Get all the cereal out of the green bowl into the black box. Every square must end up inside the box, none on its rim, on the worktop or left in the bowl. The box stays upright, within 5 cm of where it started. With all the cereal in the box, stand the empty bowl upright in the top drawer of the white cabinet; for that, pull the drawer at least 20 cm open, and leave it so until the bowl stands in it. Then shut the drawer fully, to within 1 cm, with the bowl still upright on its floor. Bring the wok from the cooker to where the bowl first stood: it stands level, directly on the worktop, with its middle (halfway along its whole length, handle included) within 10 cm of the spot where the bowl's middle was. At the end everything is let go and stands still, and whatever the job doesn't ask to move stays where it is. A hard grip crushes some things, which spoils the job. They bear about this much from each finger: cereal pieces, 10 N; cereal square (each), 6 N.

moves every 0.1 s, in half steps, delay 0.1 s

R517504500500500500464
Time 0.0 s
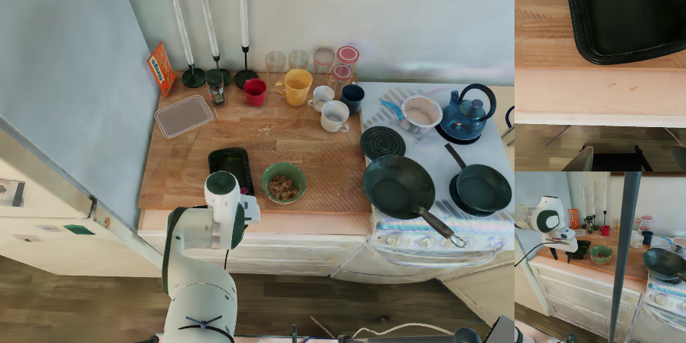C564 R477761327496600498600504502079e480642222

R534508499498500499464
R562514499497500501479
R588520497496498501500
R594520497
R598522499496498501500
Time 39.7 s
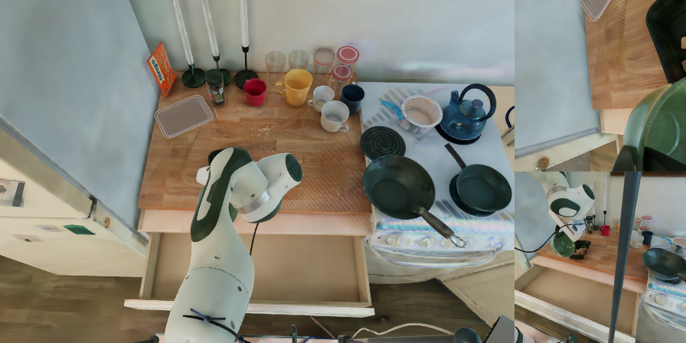C564 R460730342432573509573568492010e476643227

R487524436504500434491
R487522436504498434491
R488522438505498432491
R487522440507496432491
R488526445507496432491
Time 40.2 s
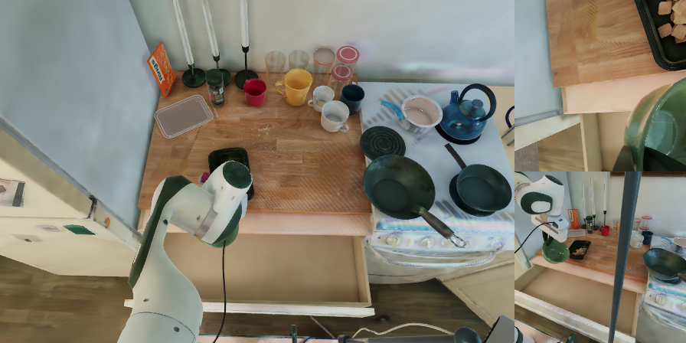C564 R453738327461592502592539491010e462645211

R488530449508494435491
R489538458509494438491
R491542465511492440491
R492544474509492444491
R492542480510490448491
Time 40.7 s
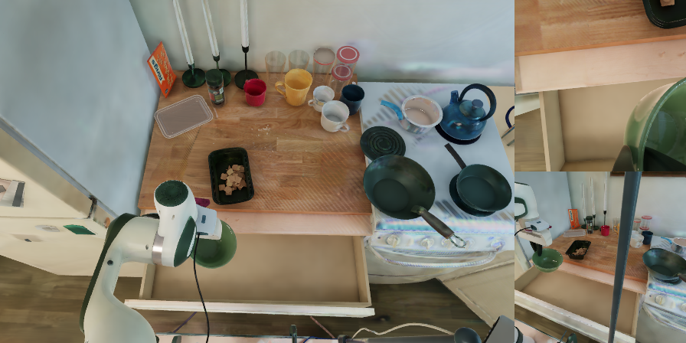C564 R448750313495600497600505492010e452651200

R491540488511488451491
R491538495510488455491
R489540500510488459491
R489542507510486465491
R492550516512486472491
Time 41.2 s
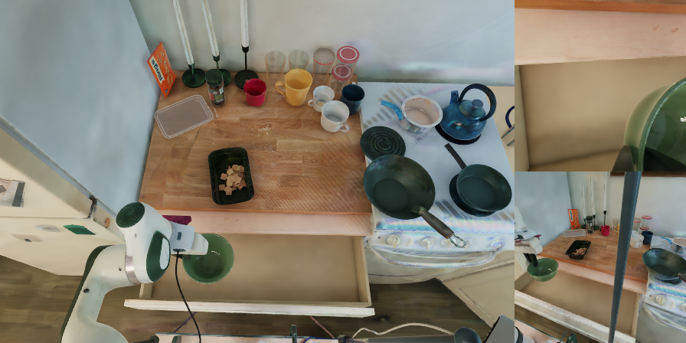C564 R446763303521598493597479493010e446655197

R491558524510486478491
R491564531510488484491
R487570536509488493491
R482568538508486496491
R478564539508486501491
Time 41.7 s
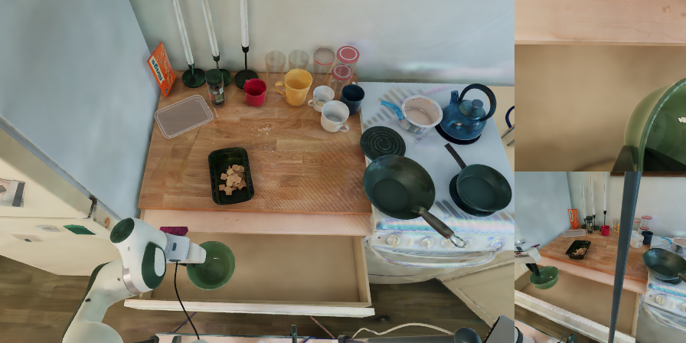C564 R448778301533594495594467493010e440656202

R474558537508486503491
R470552536507486505491
R468548535507486505491
R468546537508486503491
R465542539509484503491
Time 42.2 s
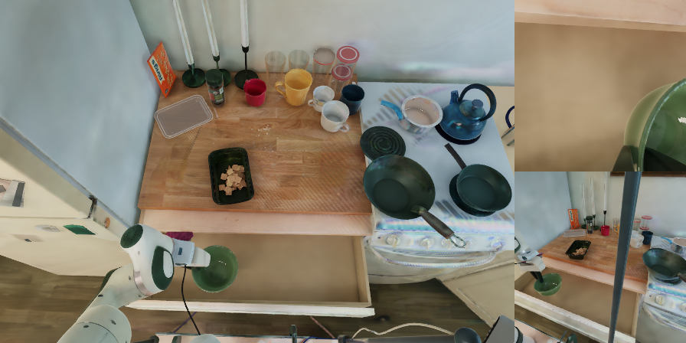C564 R450791301534594494594466493010e438656213

R465538539509484503491
R463522538509484505491
R459518538508486507491
R456514540508486507491
R454514539510488508491
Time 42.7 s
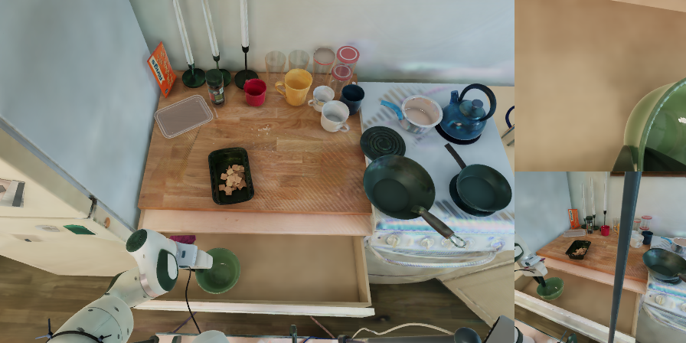C564 R451800301536593494593464494010e435657221

R452506540510486508491
R453500543510486508491
R452498545510486508491
R454498545510486508491
R454500545510486508491
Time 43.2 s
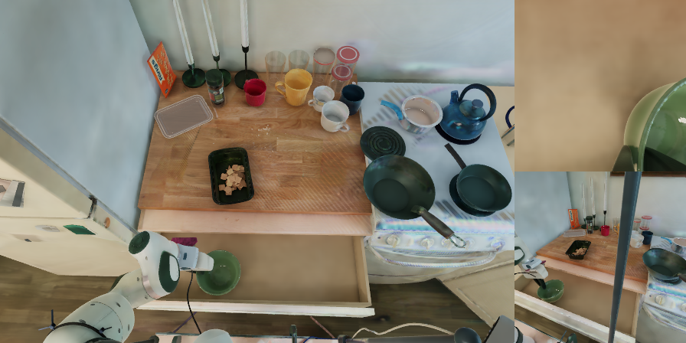C564 R451804300535593493593464493010e433658224

R454500545511486506491
R454500547511484506491
R456496546511484506491
R456496546511484506491
R457496544511484506491
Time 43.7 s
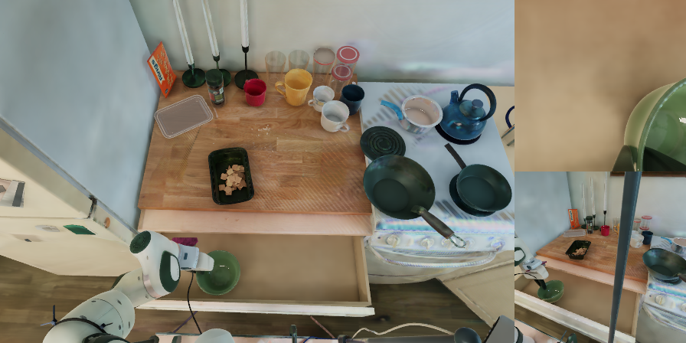C564 R451805300535594493593465492010e433659225

R457496542511484506491
R457496542511484506491
R457496542511484506491
R457496542511484506491
R457496542511484506491
R457496542511484506491
R457496542511484506491
R457496542511484506491
R458496540511484506491
R458496540511484506491
R500500500500500500491
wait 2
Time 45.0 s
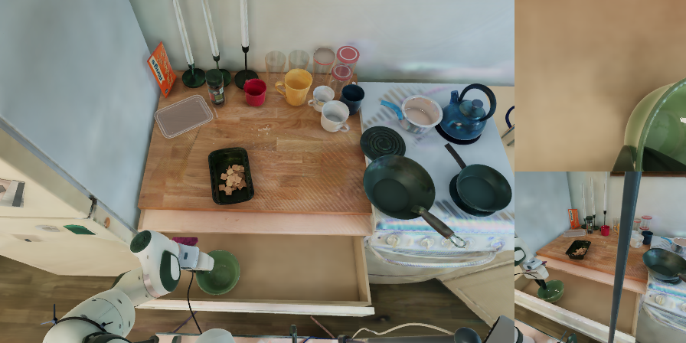C564 R451805301534594493593465491010e433659226

R498498499
R496488501500494500491
R495478502500492500491
R492468504500492500491
R483468513502490501491
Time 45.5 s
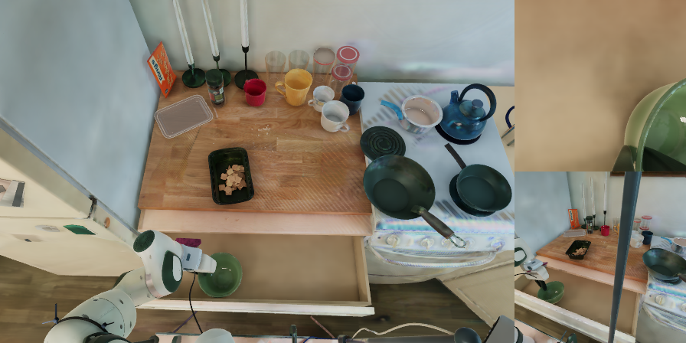C564 R453805299535593490593464488010e433658225

R472470520503488503491
R469476521503488503491
R471480522503488503491
R471480522501488503491
R471480522501488503491
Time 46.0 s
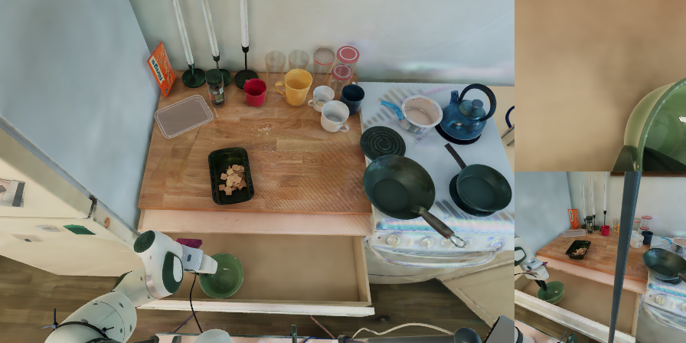C564 R454804298535593490592464488010e434658223

R472482520503490503491
R474486518503494503491
R483492513
R494496506
R499500502
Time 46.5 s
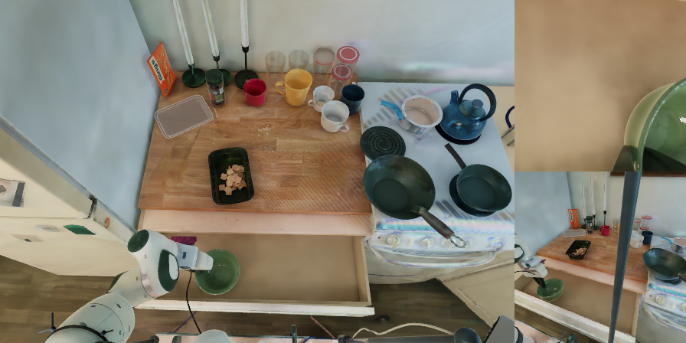C564 R450801301535594493593465492010e435657222

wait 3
R502508501502500501491
R501512503
R499518502504498501491
R499522504506498502491
R497522508509496505491
R497524509511496506491
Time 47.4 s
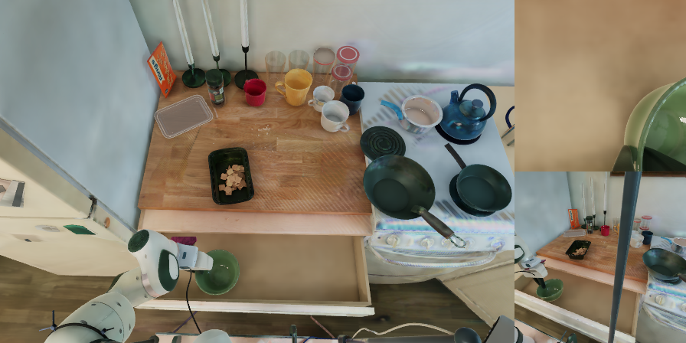C564 R450802300535594493593465493010e435657223

R498520506509498505491
R499516504507498505491
R501512504505498504491
R500510506507498505491
R500510506507498505491
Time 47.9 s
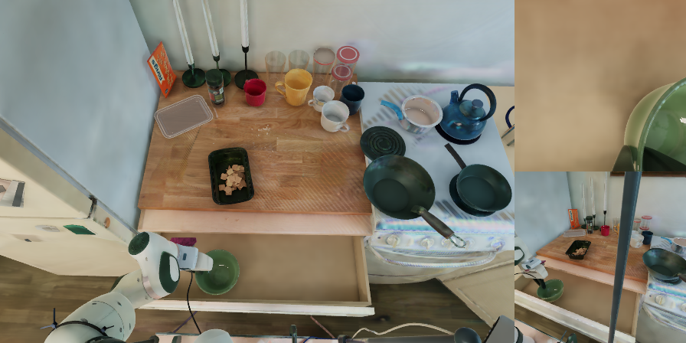C564 R450804300534594495594465493010e434657224

R501510504505498504491
R501508503
R501504503
hold
hold
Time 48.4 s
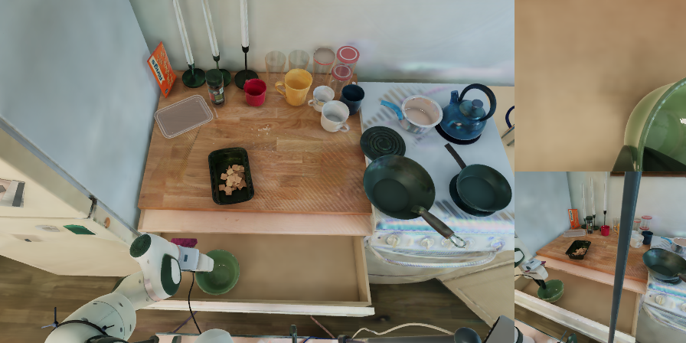C564 R450805301533594497594467492010e434658224

hold
hold
hold
R500500500500500500530
R500500500500500500530
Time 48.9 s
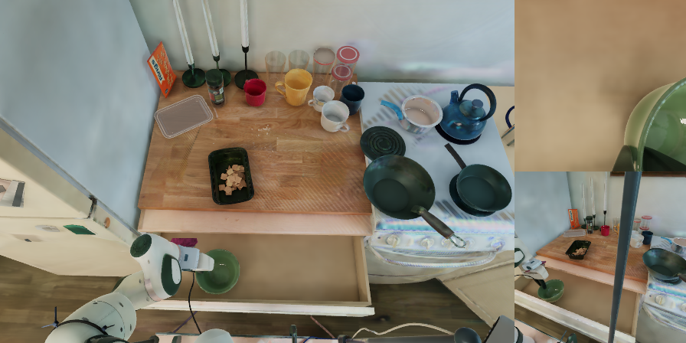C564 R450805301532595497594467493014e434658225

R500500500500500500522
hold
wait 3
R494484500
R489470500
R481434500
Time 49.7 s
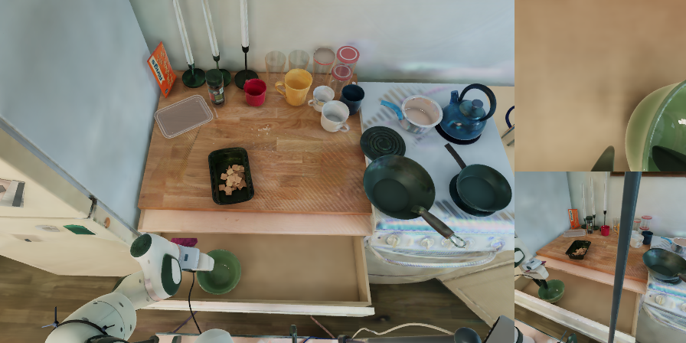C564 R450804302532595498594468493039e435657223

R476406496
R489378496
R503364497
R553388493493504502500
R599414491492502506500
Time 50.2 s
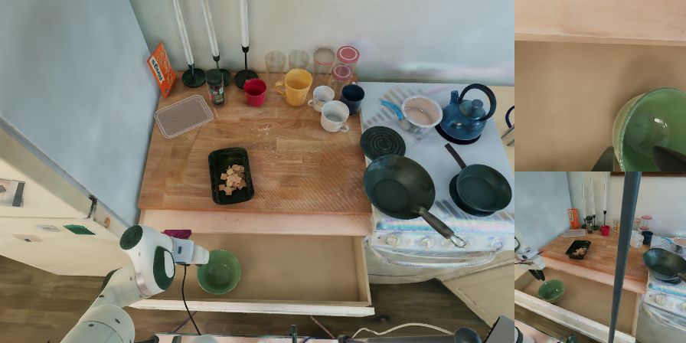C564 R448787304530595499595470494039e442653212

R639450486491500507500
R660474479489498507500
R663490471488498509500
R661496472488496509500
R656498473490496509500
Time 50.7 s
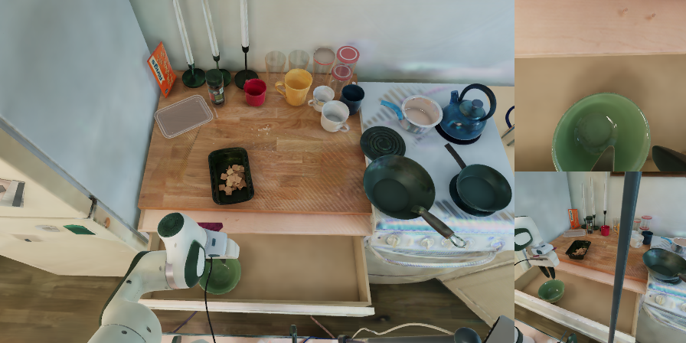C564 R472778304522597494597477494039e449650208

R656500473490496509500
R653504463492496512500
R650506456491494514500
R644510441491494514500
R637510430489496513500
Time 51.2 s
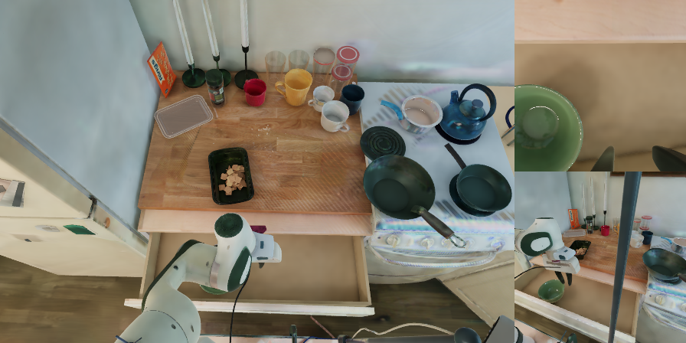C564 R501776300515598491599485497039e454647213

R628512414489496513500
R620512402490496511500
R609512390492496512500
R599512382492496510500
R586512382492496510500
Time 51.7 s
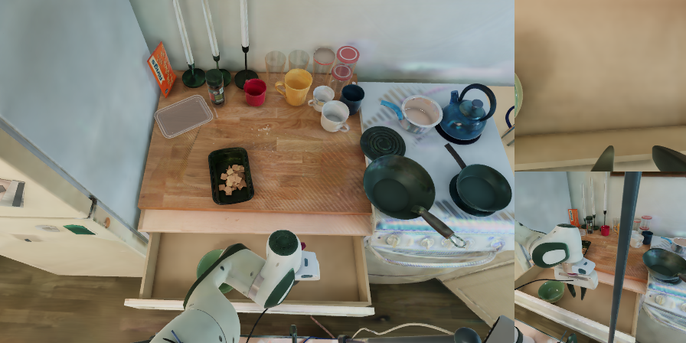C564 R525777285507599487600493499039e459645217

R577510385491496507500
R566508398492496506500
R556506409492498504500
R544506424494498504500
R536506434494498504500
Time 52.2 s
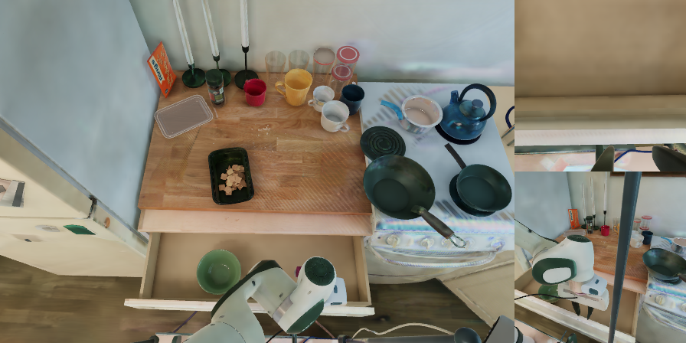C564 R539778268502599485600498500039e462645218

R525508447494498504500
R517508459494498504500
R508508471
R503508480
R501506485
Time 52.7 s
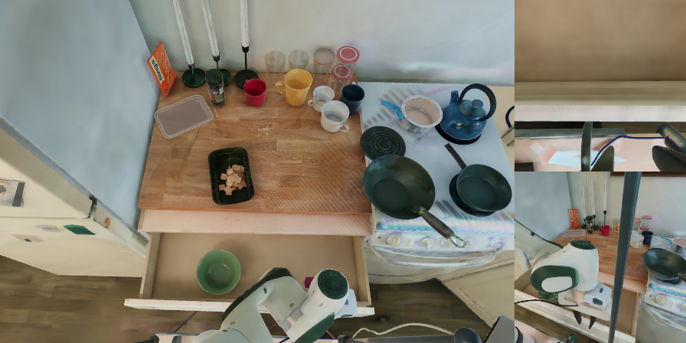C564 R543778261501599484600499501039e463644218

R501506485
R501506485
R501506485
R500506489
R499504491
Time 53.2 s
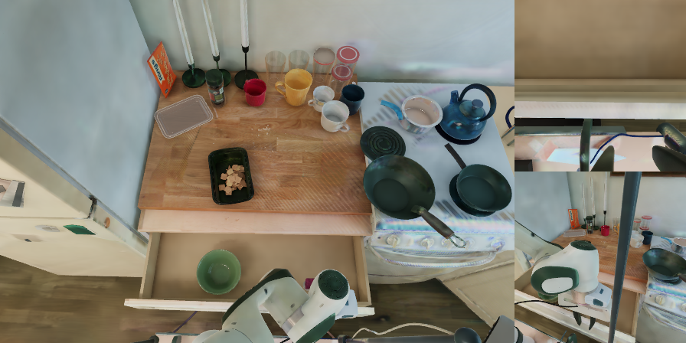C564 R544778260501599483600500502039e463644218

R498502495
hold
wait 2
R499512502
R499526502
R498546506
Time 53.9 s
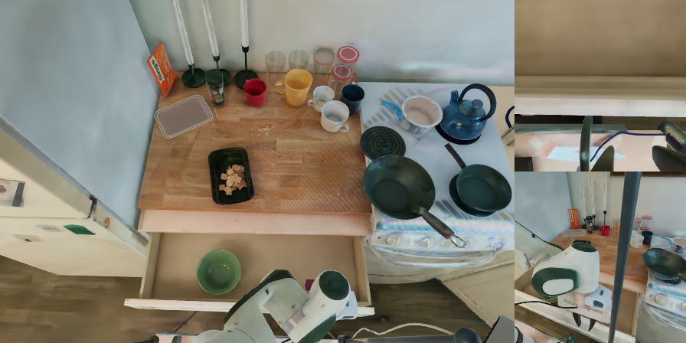C564 R544779259500598482600501502039e465644219

R501564509
R500558517
R498546523
R498528529
R503514533
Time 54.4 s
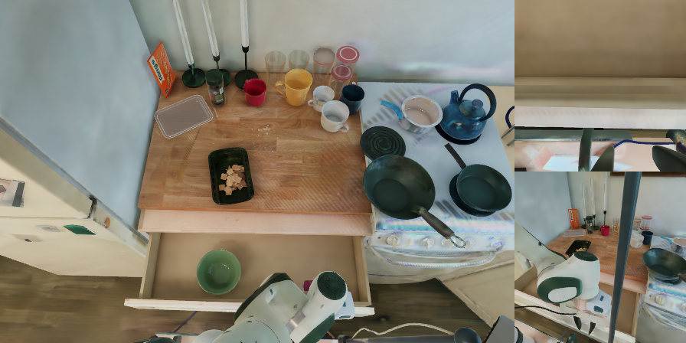C564 R543787260499598482600502502039e473642223

R505506534
R507502534
R504502542
R503504550
R501504568
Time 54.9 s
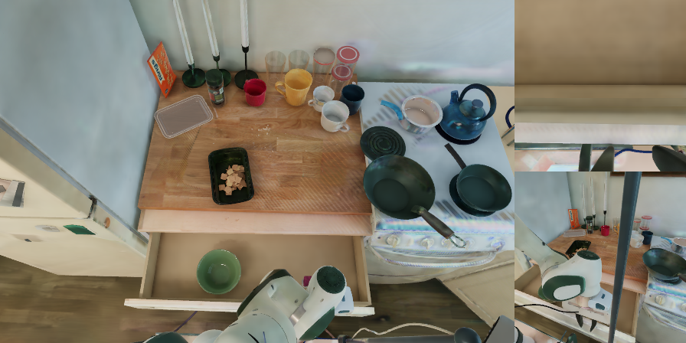C564 R543788263499598481600501501039e476642225

R500502589
R500502613
R499502627
R498502625
R497502628
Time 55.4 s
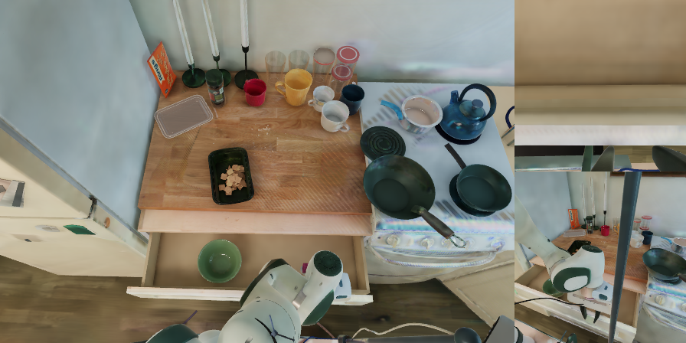C564 R543788274500598481600500501039e481642229

R497502628
R495502621
R494502623
R493502627
R493502623
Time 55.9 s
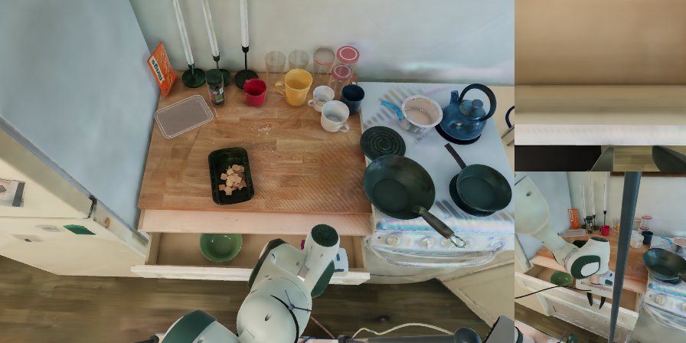C564 R544788291501598482600499501039e491644235

R493502623
R493502616
R491502603
R491502590
R490502577
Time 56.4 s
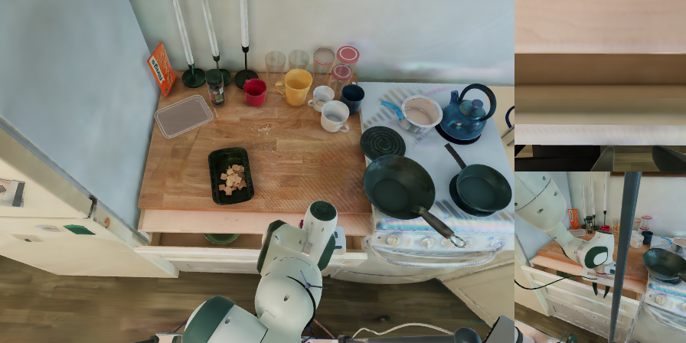C564 R544788307501598482600500502039e499646242

R489502560
R489500549
R487500542
R485500541
R485500541
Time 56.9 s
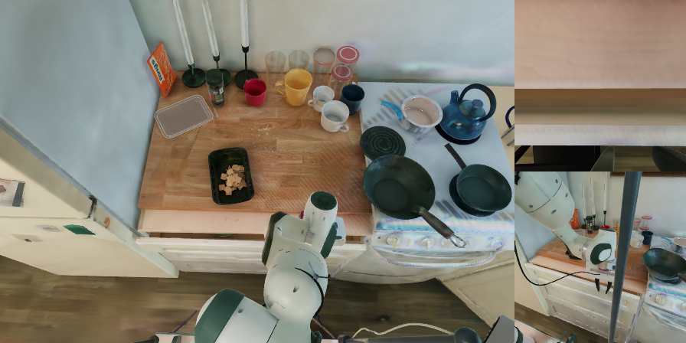C564 R544788314500598482600500501039e503648245

R486500544
R486500546
R486500546
R486500546
R486500540
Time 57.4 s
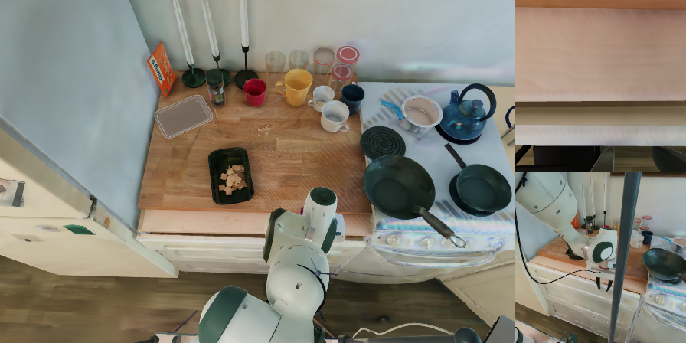C564 R545788316500598482600500501039e504649246

R485500535
R486500529
R484498526
R485498524
R485498524
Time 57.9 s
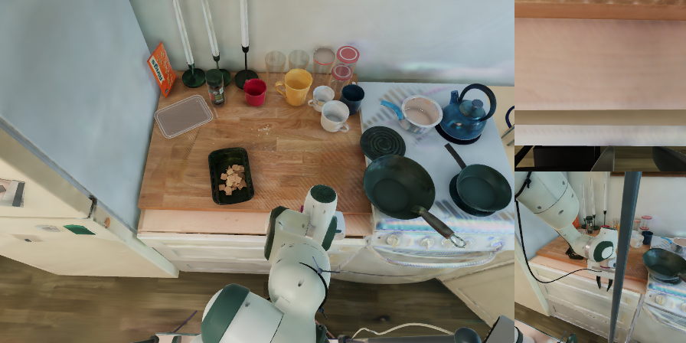C564 R545789318500598482600500501039e505649247

R485498524
R486500521
R488500515
R493500508
R497500503
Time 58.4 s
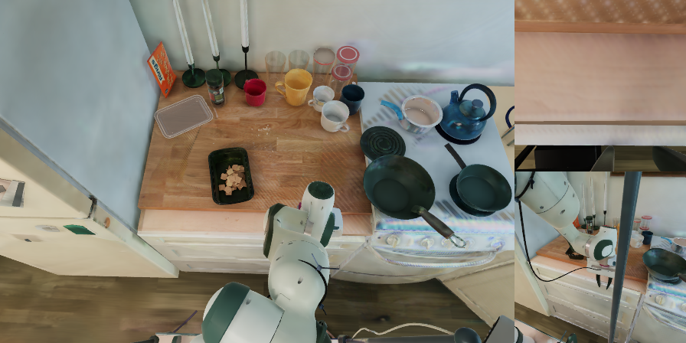C564 R543788321500598482600500501039e505650248

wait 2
R498498493
R497494484
R497482478503498499508
R497470473503496499508
R503436469506486496505
R510404465508478494500
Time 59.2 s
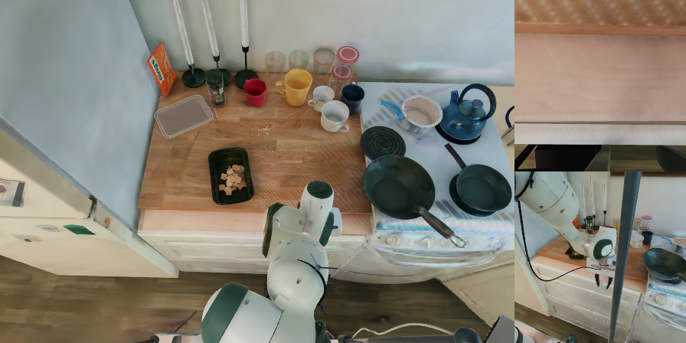C564 R542787321500598482600500502047e504649247

R531388466513464492500
R549384469516456491500
R563394467515450488500
R570406465515448488500
R573416469517448489500
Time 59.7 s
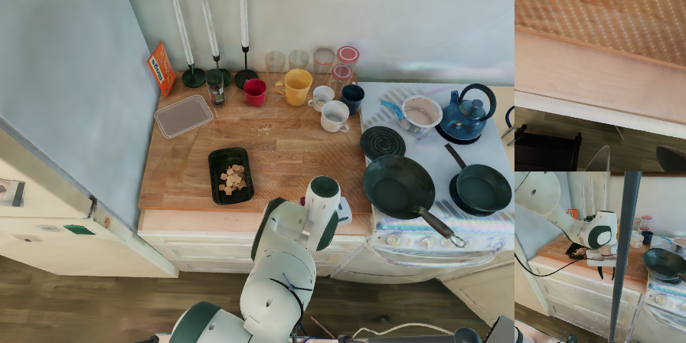C564 R549769323508599492597494525047e494645239

R573420475519446490500
R573422479519446490500
R574422482519446490500
R575422486521446488500
R576420489521446488500
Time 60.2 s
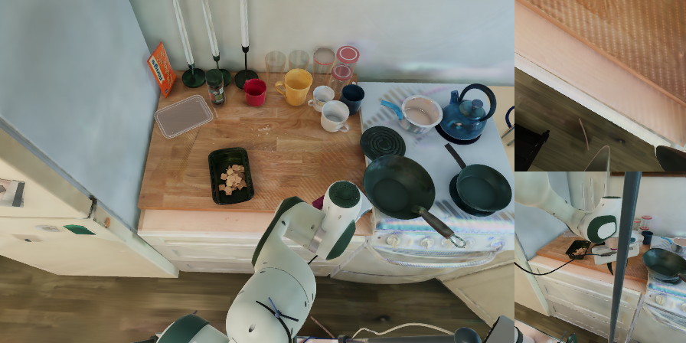C564 R563755323514599506583485553047e488643233

R583430493521446488500
R588440497521446488500
R599462501521446488500
R609480505519446488500
R617498510519446488500
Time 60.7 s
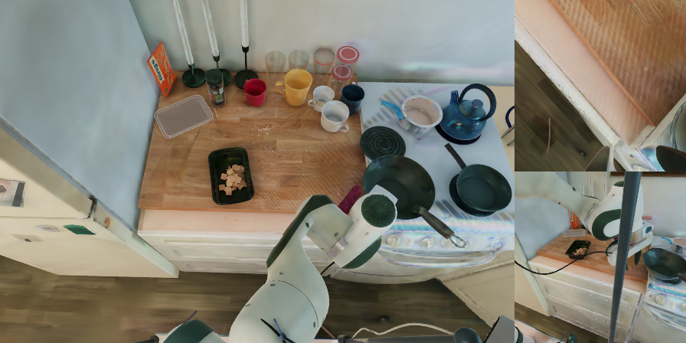C564 R578742325516596523560472575047e489643231

R624508514519446488500
R624514516519448490500
R621512518519452490500
R610510514517458489500
R598508510514462490500
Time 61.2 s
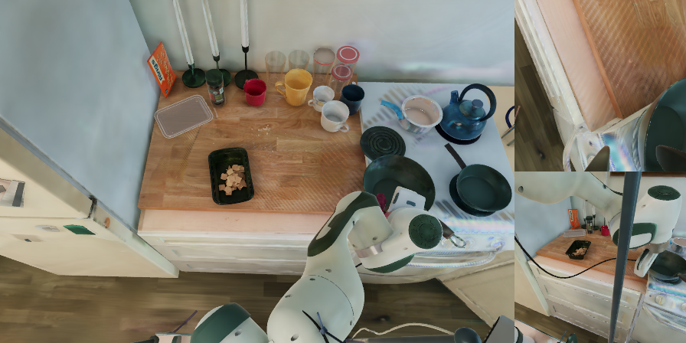C564 R597742329511592538533461586047e500645236

R582506502512468491500
R569504497508472494500
R551502493508480496500
R540500489505484498500
R526498486504490499500
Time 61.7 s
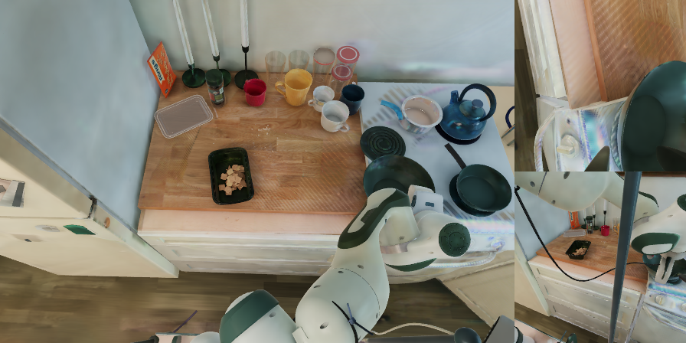C564 R609744332509589545516454588047e510649241

R517498483502494501500
R511498481
R508500477
R507500475
R507502475
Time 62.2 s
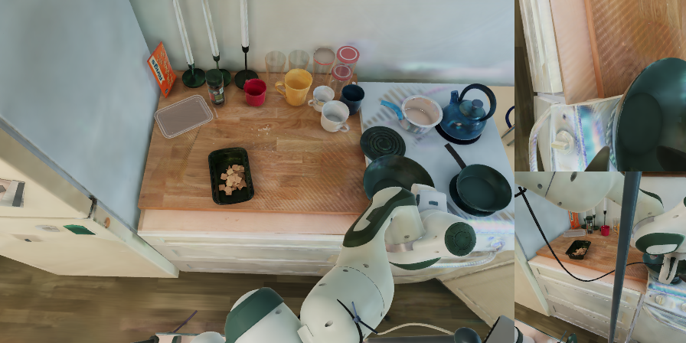C564 R611743333508589546514454588047e512650242

R506500477
R503500484
R499498491
R496498499
R494498500
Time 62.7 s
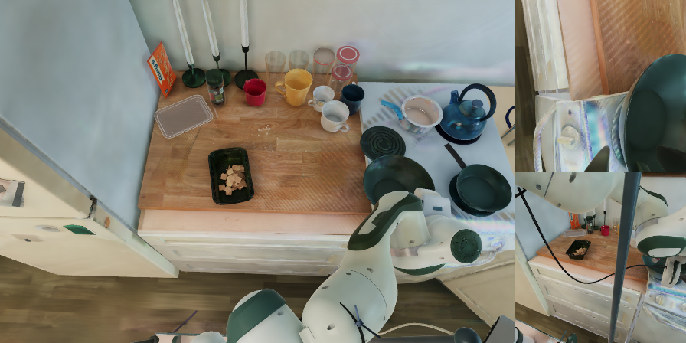C564 R612744330507589546513454588047e512650241

R496498501
R496498501
R496498501
R496498501
R496498501
R496498501
R496500499
R497502497
R497502497
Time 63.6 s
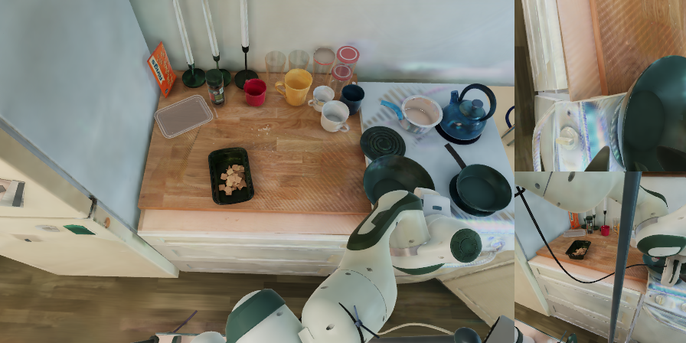C564 R612743330507588546513453588047e512650241

hold
hold
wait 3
R506516508
R507532515
R510548525
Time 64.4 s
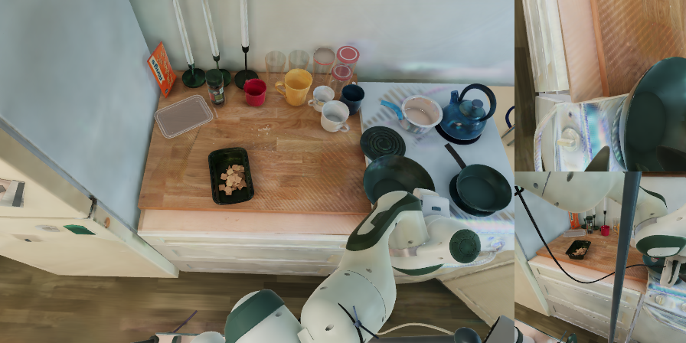C564 R611744330506589546513454588047e512650241

R516558531
R521558535
R524552534
R526536528
R527528526504498495500
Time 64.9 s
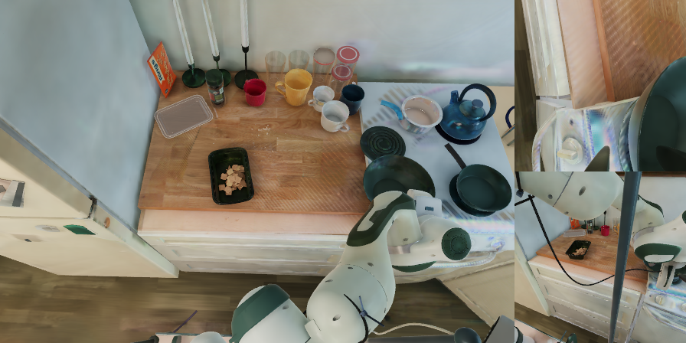C564 R610752332505589545514455588047e514652243

R527522526504498495500
R527522526504500495500
R527522526502500494500
R527524526502500494500
R526524528502500494500
